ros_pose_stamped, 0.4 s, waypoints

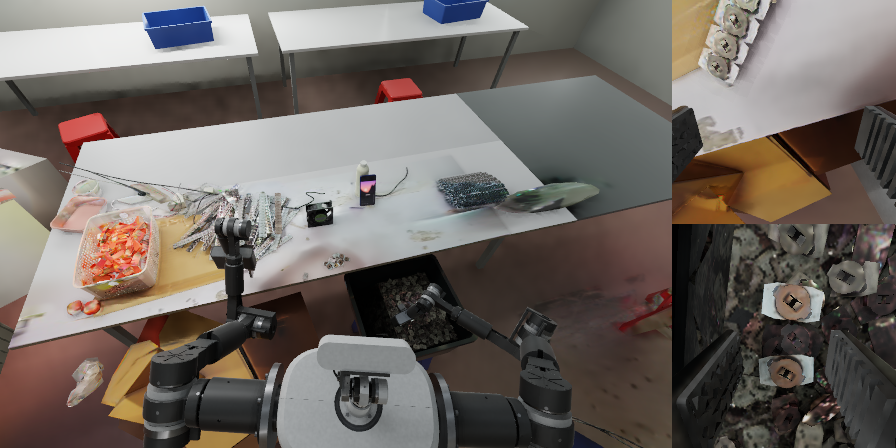R 468 -243 -225, 21 11 -97, 47 -88 0, 41. L 485 429 86, -2 -1 -100, -1 -100 1, 80. Camera -119 50 1163, 63 2 -78, 5 -100 2
right_pose: {position: {x: 0.4685, y: -0.2431, z: -0.2255}, orientation: {x: -0.963, y: -0.240, z: -0.115, w: 0.028}}
right_gripper: {position: 0.0415}
left_pose: {position: {x: 0.4853, y: 0.4290, z: 0.0858}, orientation: {x: 1.000, y: -0.003, z: -0.009, w: 0.006}}
left_gripper: {position: 0.0800}

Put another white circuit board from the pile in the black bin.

right_pose: {position: {x: 0.4864, y: -0.1668, z: -0.1131}, orientation: {x: -0.935, y: -0.311, z: -0.160, w: 0.062}}
right_gripper: {position: 0.0403}
left_pose: {position: {x: 0.4853, y: 0.4292, z: 0.0857}, orientation: {x: 1.000, y: -0.003, z: -0.009, w: 0.006}}
